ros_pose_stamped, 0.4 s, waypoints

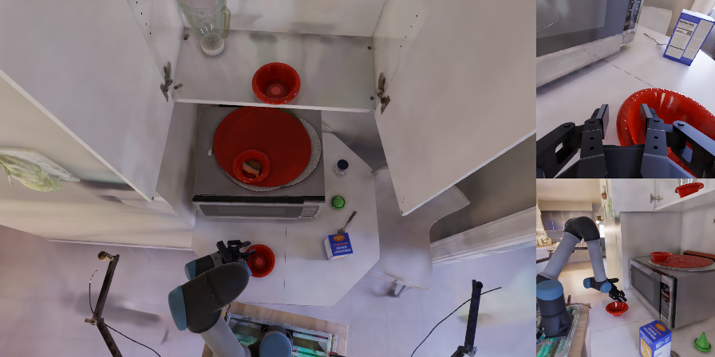R 373 187 64, 55 -73 -40, -73 -66 20, 36. Camera 140 55 1596, 36 7 -93, 19 -98 0
pose: {position: {x: 0.3727, y: 0.1873, z: 0.0636}, orientation: {x: 0.785, y: -0.288, z: 0.460, w: 0.299}}
gripper: {position: 0.0360}

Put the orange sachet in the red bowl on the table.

pose: {position: {x: 0.3888, y: 0.1900, z: 0.2203}, orientation: {x: 0.781, y: -0.460, z: 0.372, w: 0.197}}
gripper: {position: 0.0363}
